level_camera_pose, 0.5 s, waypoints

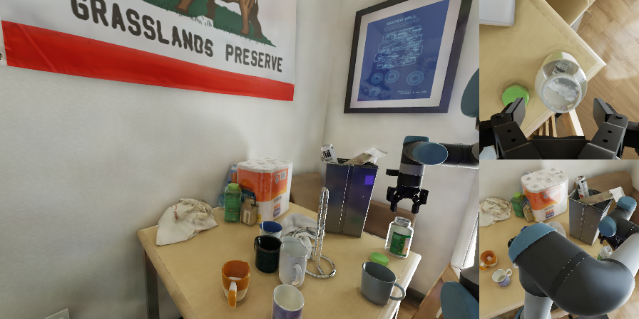R 688 344 763, 0 100 -5, 99 0 -11, 70. Camera 540, 1 20 98, 100 -4 0
R672586441500600495599500489070

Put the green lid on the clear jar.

R639592421486598489596516523070
